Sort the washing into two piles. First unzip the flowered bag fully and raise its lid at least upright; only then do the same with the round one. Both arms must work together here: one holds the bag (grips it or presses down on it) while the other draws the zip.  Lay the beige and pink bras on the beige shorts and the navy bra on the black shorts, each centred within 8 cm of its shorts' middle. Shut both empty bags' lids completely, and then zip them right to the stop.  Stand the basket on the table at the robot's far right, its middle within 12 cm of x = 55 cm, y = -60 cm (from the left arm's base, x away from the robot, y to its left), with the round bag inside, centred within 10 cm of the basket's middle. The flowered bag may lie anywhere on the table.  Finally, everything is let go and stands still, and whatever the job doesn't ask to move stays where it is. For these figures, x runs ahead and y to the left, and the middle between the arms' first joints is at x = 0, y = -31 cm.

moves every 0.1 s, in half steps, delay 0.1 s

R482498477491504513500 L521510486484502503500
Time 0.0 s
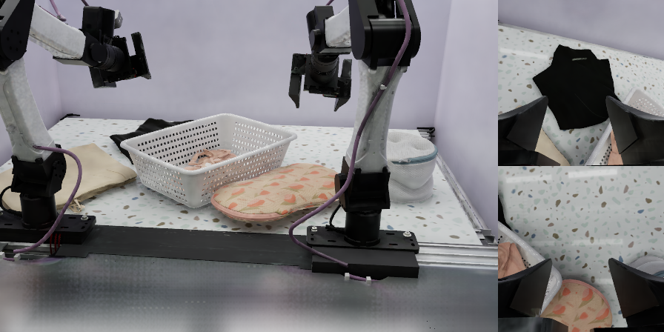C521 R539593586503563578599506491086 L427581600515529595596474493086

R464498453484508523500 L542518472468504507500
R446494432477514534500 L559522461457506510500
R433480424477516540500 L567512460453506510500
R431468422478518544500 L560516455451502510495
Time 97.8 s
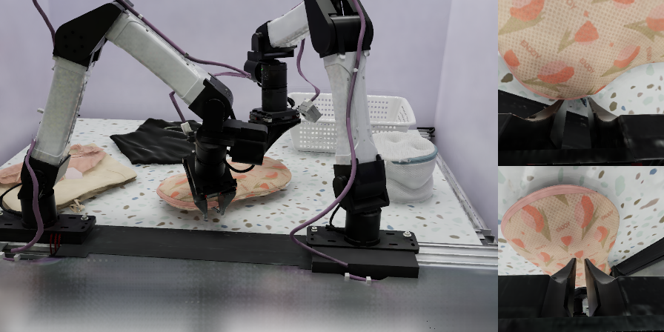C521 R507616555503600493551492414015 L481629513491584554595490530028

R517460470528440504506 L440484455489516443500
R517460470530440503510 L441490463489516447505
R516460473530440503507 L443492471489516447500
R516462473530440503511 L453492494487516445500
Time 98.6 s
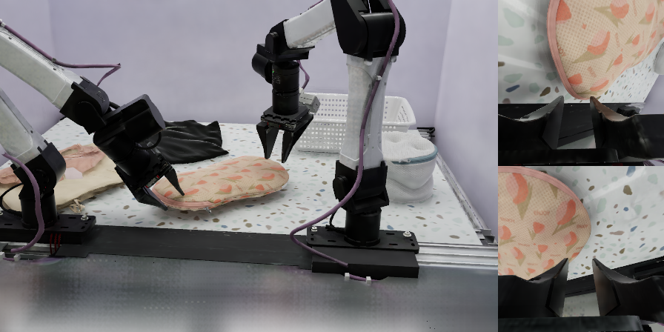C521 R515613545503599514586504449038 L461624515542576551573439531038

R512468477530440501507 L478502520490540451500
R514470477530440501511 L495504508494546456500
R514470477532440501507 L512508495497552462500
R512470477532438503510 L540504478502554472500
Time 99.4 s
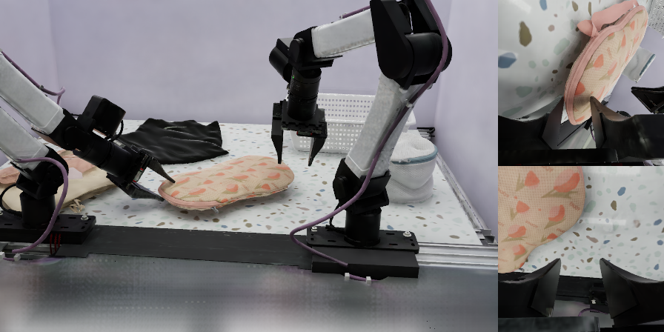C521 R523610535493593536600507500062 L457626533566561544550421536039

R508474475528438504507 L550478496518526476500
R506474475529438506510 L537468489518522478500
R506474475528438504506 L524456480516520481500
R506476475528438504510 L515448469527524488500
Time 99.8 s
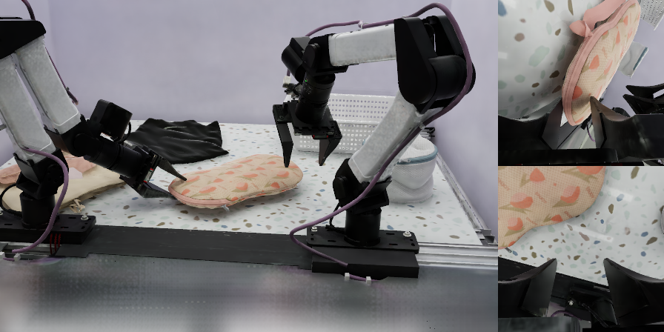C521 R527609531485589543596504526074 L463626536572554543545416531039

R506478473526436504507 L515442461538528493500
R500482480520450504505 L512452451546532502500
R493486485512464503500 L507466445549534508500
R485488489506474503500 L505476447550532516500
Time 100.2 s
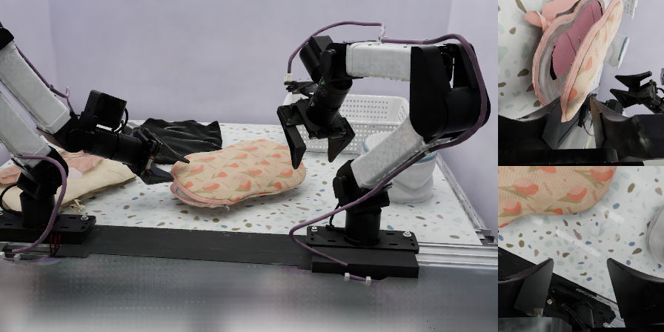C521 R530607528476584549589499545082 L465615535578541547540409512039

R483492491503482506500 L504482449550530520500
R485490491503486506500 L512482449549528528500
R485490491503488508500 L518474450549528534500
R487490493503490506500 L526464454549526536500
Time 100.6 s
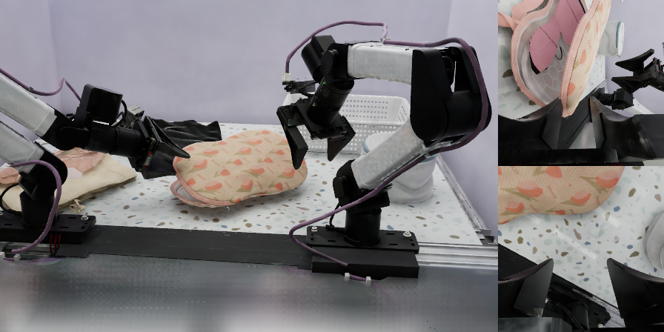C521 R530607528474583549587498550082 L466609530580534549545412488039

R490492495501492506500 L528458457551524536500
R494494497 L527464460551522536500
R496496498 L525468460551522538500
R498496502 L527472460551520538500
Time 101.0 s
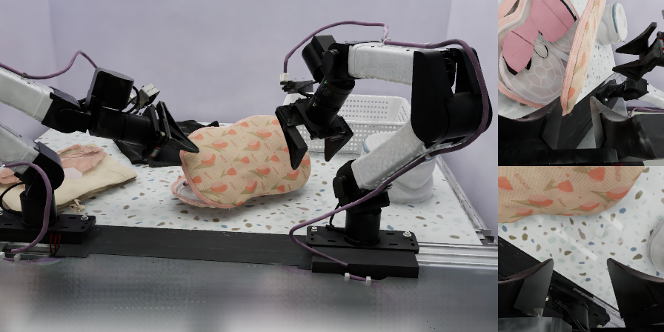C521 R528607527470583547584500554082 L472602525580536549555424465039

R500496502 L528472457551520538500
R502498504 L530474457549522538500
R502496504 L530474457547522538500
R500498504 L530476457546522540500
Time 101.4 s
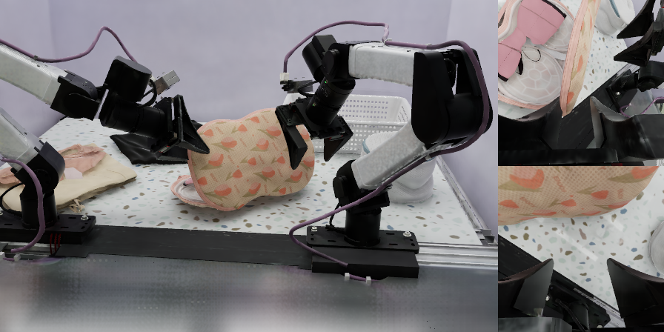C521 R528606526469583547584501554082 L477599519577539551563444447039

L530480453544524540500
R500496502 L530486451542524543500
R500496502 L528488449542526541500
R500496502 L528494449540528543500
